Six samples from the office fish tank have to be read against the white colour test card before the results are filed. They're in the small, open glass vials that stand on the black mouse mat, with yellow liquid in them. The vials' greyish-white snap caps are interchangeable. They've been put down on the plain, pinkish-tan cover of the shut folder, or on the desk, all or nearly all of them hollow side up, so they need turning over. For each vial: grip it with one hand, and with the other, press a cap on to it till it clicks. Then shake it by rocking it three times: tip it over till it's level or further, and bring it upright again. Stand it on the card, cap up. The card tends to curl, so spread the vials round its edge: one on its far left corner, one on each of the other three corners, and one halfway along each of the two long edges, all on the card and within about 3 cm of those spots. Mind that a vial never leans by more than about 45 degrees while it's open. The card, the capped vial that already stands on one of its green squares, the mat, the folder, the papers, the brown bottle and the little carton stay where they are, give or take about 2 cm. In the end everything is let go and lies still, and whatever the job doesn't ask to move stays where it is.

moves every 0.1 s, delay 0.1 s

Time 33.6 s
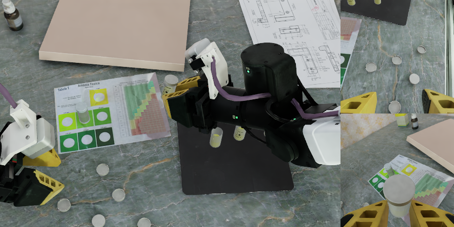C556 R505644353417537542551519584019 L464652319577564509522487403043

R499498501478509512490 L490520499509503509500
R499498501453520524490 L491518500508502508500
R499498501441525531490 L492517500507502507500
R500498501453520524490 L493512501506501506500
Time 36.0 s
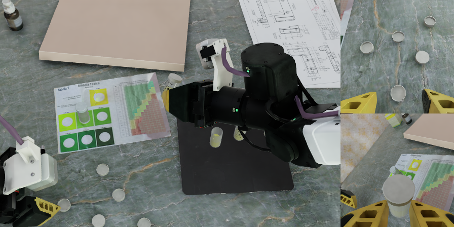C556 R505644353417537542556549567019 L461664317570570515519501402043

R499498501548480477490
R499498501510496496490
R499498501478509512490
R499498501454519524490
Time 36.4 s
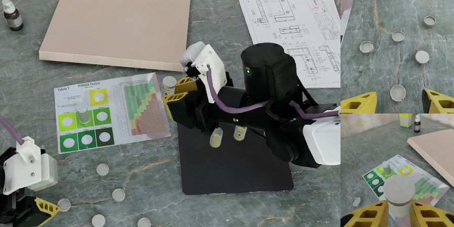C556 R505644353417537542549512586019 L461664317570570514520501402043

R499498501440525531490
R499498501433528534490
R499498501429530536490
R499498501428530537490
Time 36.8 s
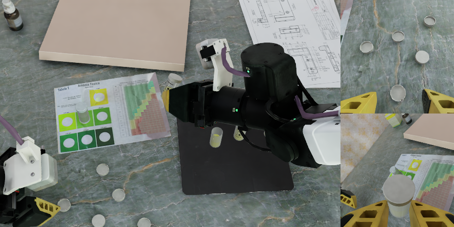C556 R505644353417537542556564553019 L461664317570570514520501402043

R500498501427531537490
R500499501427531538490
R500499502426531538490
R500499502439525531490
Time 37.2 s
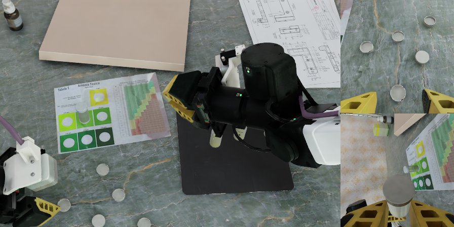C556 R505644353417537542532593482019 L461664317570570514520501402043

R500499501453520525490
R499499501490504506490
R499499501522491490490
R500499501547481477490
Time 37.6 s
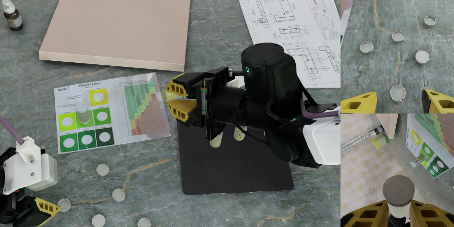C556 R505644353417537542510584446019 L461664317570570514520501402043

R500499501560475471490
R500499501567472467490
R500499501570471465490
R500499501572470464490
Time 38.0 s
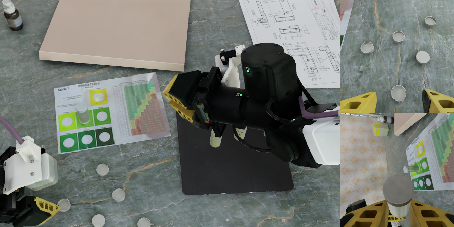C556 R505644353417537542541591500019 L461664317570570515520501402043

R500499502573470464490
R500499502574469464490
R500498501574469464490
R499498501554478474490
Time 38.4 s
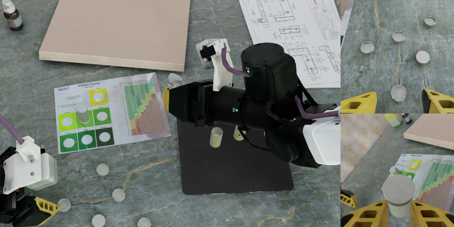C556 R505644353417537542556557560019 L461664317570570515520501402043

R499498501533486484490
R499498501517493492490
R499498501509496496490
R499498501505498498490
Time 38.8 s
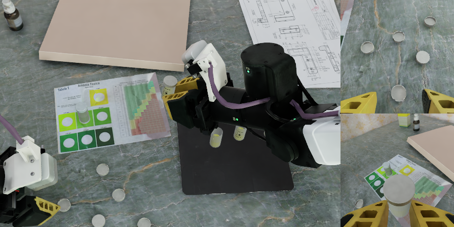C556 R505644353417537542550513586019 L461664317570570515520501402043

R499498501503499499490
R499498501
R499498501
R499498501
